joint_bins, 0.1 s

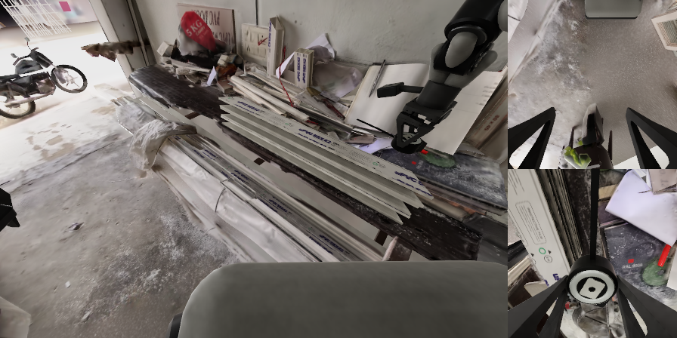R joints -110 49 -104 -81 61 61 -50, 445 -318 181, -1 0 -100, 60 -80 0, 56. L joints -124 119 -109 -102 -5 -23 -89, 183 480 172, 0 0 -100, -100 1 0, 87. Torso joints 640. Base. Camera 63 61 468, 70 0 -72, -1 -100 -1

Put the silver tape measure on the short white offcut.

124 127 128 117 131 128 131 44 128 128 128 128 128 128 128 248 128 128 128 128
